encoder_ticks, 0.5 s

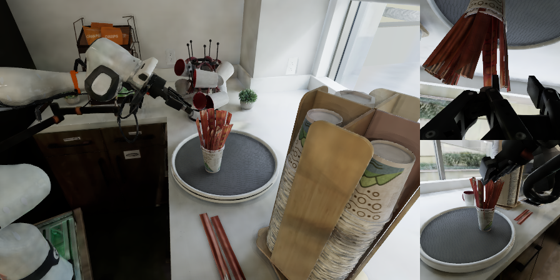R joints -61 -72 74 -136 55 144 5, 560 141 274, 69 -36 -62, 38 92 -12, 35. Camera 251 -504 633, 43 70 -57, 85 -53 0
1358,1228,2888,499,2676,3684,2108,35

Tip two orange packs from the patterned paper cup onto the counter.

1296,1281,2948,514,2704,3759,2077,35
